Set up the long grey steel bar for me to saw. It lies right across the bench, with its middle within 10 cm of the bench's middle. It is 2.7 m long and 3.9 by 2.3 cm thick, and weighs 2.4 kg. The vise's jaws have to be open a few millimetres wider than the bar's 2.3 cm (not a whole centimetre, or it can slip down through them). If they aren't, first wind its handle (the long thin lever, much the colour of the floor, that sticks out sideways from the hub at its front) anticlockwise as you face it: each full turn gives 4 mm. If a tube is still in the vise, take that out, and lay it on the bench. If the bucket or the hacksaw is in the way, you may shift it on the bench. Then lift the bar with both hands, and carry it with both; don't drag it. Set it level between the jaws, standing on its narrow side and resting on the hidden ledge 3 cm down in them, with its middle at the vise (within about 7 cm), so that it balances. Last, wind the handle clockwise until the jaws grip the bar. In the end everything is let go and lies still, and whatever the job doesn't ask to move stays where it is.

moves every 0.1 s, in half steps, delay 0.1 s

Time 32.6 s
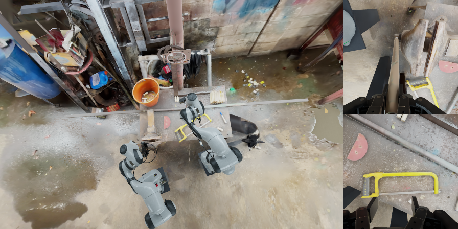C573 R517882366500600500586499551060e569801258 L424886283536593509482497598019e460823174

L389508488493502471490
L393510489493502473490
L391518489493502471490
L389522488493502469490
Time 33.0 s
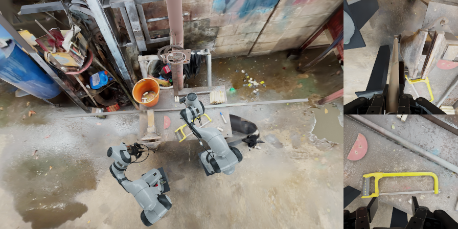C573 R517882366500600500586499551060e569801258 L412888282551585512480498598019e452813183

L393524489493502471490
L391532489493502469490
L391538489493502467490
L395538489493502467490
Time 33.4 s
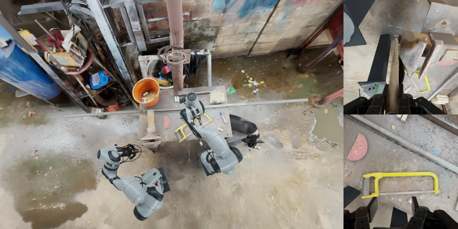C573 R517882366500600500586499551060e569801258 L400891281564576513479501598019e440805196

L395546489494502465490
L395552489494502465490
L401552490494502465490
L403558490494502463490
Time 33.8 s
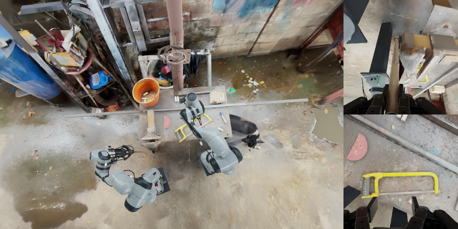C573 R517882366500600500586499551060e569801258 L389896280574566514478504598019e426801208

L403564490496502461490
L408564490496500463490
L410572491494500461490
L412576491494500459490
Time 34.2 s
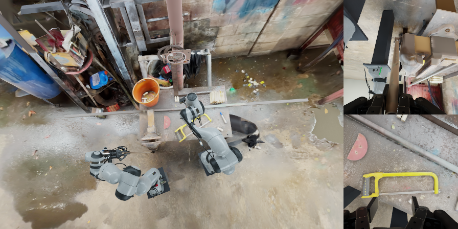C573 R517882366500600500586499551060e569801258 L379904279584552515479507597018e408802225

L416576491494500461490
L420582492494500459490
L422588492494500457490
L428584493494500459490
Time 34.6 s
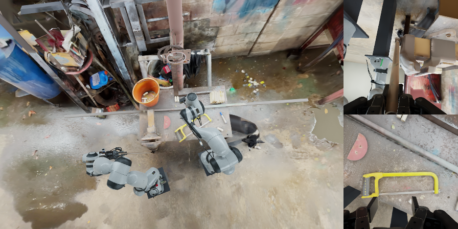C573 R517882366500600500586499551060e569801258 L370913278591537515479511597018e390811239

L434586493494500459490
L442582494494500461490
L450574495494500463490
L458566496495500467490
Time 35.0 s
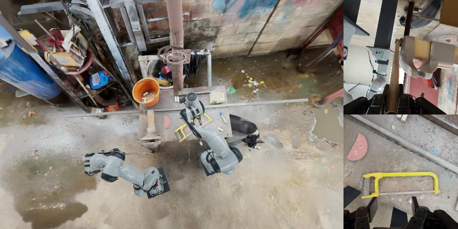C573 R517882366500600500586499551060e569801258 L362924277596522516481515597018e374825248

L466550496495500475490
L472542497494500479490
L476534498496502481490
L478530498496502483490
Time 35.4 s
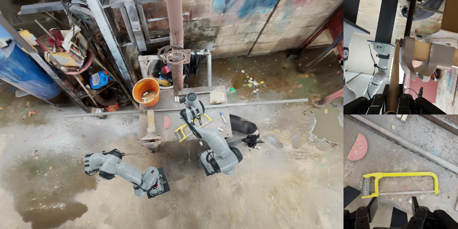C573 R517882366500600500586499551060e569801258 L359931276598512516482517597018e365837251

L478530498496500483490
L480530498496500483490
L480530498498500484490
L480530498498500484490
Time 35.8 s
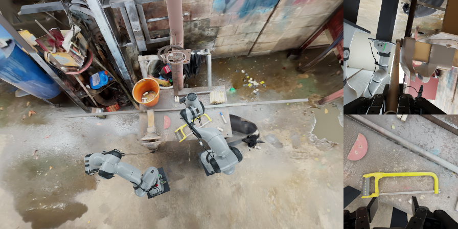C573 R517882366500600500586499551060e569801258 L358934276598509516483518597018e363841252

L480526498498500484490
L482520498497500488490
L484516498497500490490
L486512499497500490490
